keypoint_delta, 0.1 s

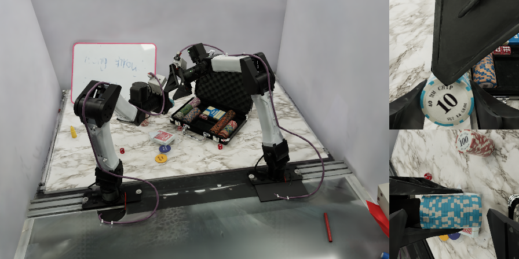R -103 760 1187, -88 47 0, 38 72 58, 85. L -119 790 1161, 53 17 83, 85 -1 -53, 40. Camera 928, 0 63 78, 100 0 0

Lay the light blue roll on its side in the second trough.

R497508499498498495502505500 L500500500466500521534500479
